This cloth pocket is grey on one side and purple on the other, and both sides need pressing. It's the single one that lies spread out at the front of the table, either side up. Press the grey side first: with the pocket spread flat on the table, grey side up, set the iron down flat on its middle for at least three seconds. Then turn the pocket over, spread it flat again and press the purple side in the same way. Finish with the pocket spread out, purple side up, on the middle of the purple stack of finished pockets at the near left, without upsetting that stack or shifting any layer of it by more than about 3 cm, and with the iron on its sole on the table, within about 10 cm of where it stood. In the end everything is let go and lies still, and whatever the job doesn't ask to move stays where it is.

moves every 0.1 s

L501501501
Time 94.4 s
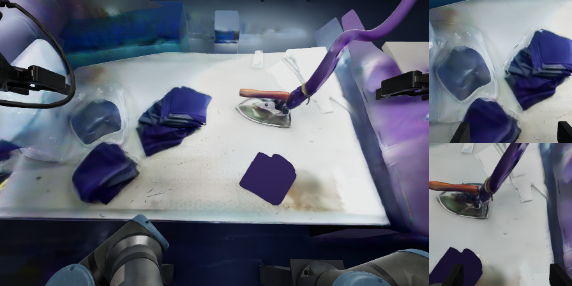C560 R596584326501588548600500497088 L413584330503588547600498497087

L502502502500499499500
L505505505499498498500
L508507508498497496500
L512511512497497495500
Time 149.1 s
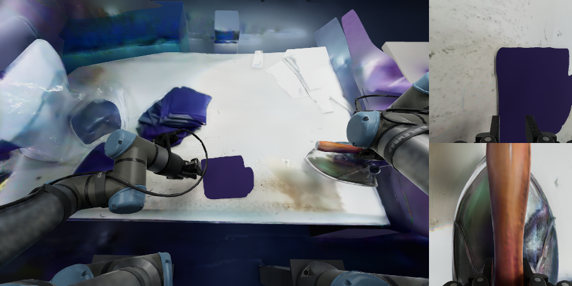C560 R621660330500600500515500599031 L486674316556583507582444511029

L461496511501503515500
L441491514501504522500
L428484513500506526500
L421475509499506528500
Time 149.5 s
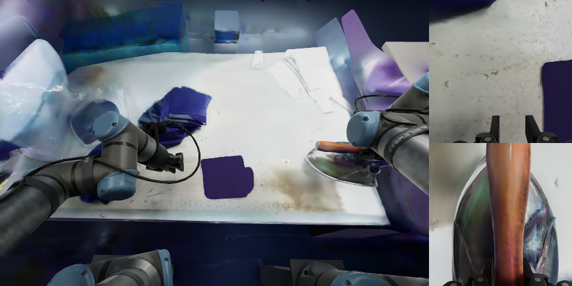C560 R621660330500600500515500599031 L465670320532595505595468505029

L420468504497507527500
L427465499497506525500
L441468496497505520500
L463477496498503513500
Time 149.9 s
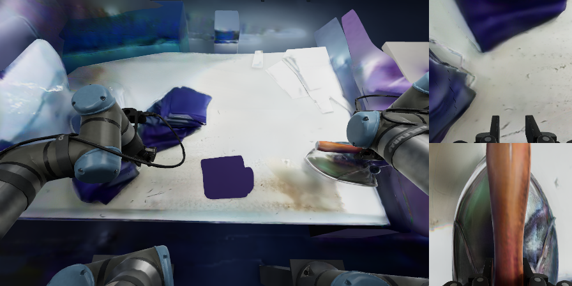C560 R621660330500600500515500599031 L440659320503600500600497499029

L483489497499501506500
L496497499
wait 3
R495500502
R482500507500499500490
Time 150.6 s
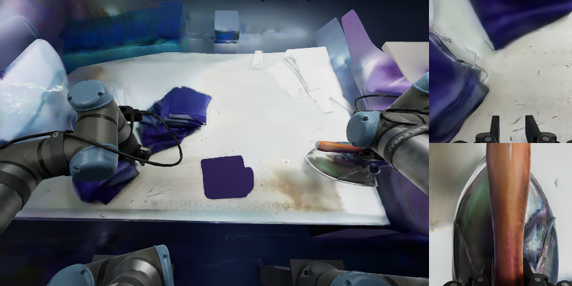C560 R620660331500600500515500599031 L438657320500600500600500498029

R462500515500497500490
R441499520500495500490
R423499522500494500490
R408499519500494500490
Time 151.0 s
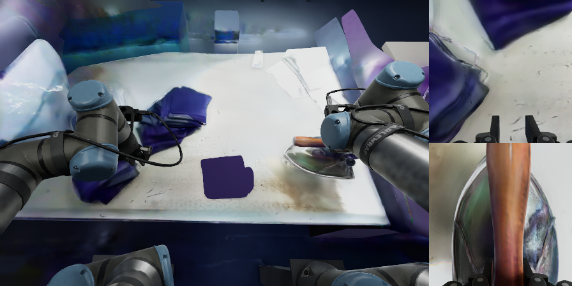C560 R598660337500600500510500600031 L438657320500600500600500498029

R397499513500493500490
R389499503500493500490
R386498493500492500490
R388498482500492500490
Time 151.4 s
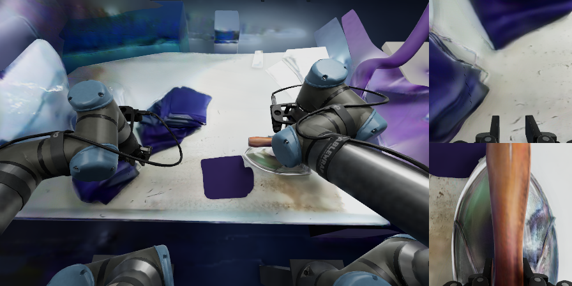C560 R559659337500600500500500600031 L438657320500600500600500498029

R393498474500492500490
R403499467500493500490
R416499464500494500490
R433499464500495500490
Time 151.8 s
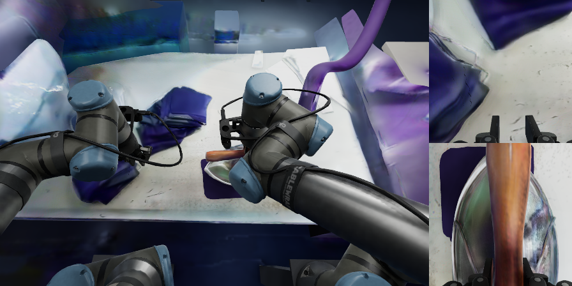C560 R525659326500600500492500600031 L438657320500600500600500498029

R450499470500496500490
R470499481
R487499492
R496500498
